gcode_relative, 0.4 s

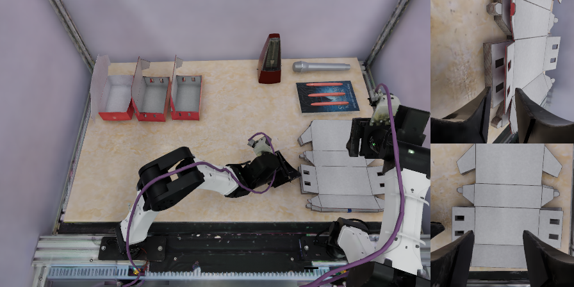R 238 -356 230, 71 0 -71, 0 -100 0, 57. L 224 -201 54, 48 -73 -49, 0 -56 83, 27. Camera -165 19 969, 49 3 -87, 0 -100 -4

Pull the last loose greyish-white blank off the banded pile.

T1 G91 G1 X0.0 Y0.0 Z0.0 A0.0 B0.0 C0.0 S57.0
T2 G91 G1 X-0.6 Y-9.6 Z-4.9
